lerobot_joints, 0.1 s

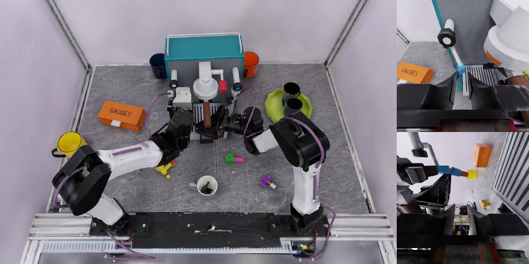R joints 27 118 46 70 -48 88, 316 30 140, 24 97 0, -1 0 -100, 32. L joints -46 88 47 27 -47 -10, 373 90 184, 98 3 -19, 2 -100 -2, 26. Camera -162 11 952, 49 3 -87, 1 -100 -2
{"right_j1.pos": 27.0, "right_j2.pos": 117.8, "right_j3.pos": 45.9, "right_j4.pos": 70.3, "right_j5.pos": -48.3, "right_j6.pos": 88.4, "right_grip.pos": 38, "left_j1.pos": -46.0, "left_j2.pos": 88.2, "left_j3.pos": 46.8, "left_j4.pos": 26.7, "left_j5.pos": -46.7, "left_j6.pos": -9.5, "left_grip.pos": 31}

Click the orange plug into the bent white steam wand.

{"right_j1.pos": 27.0, "right_j2.pos": 117.8, "right_j3.pos": 45.9, "right_j4.pos": 70.3, "right_j5.pos": -48.3, "right_j6.pos": 88.4, "right_grip.pos": 39, "left_j1.pos": -42.1, "left_j2.pos": 88.3, "left_j3.pos": 48.3, "left_j4.pos": 29.1, "left_j5.pos": -37.3, "left_j6.pos": -6.0, "left_grip.pos": 31}
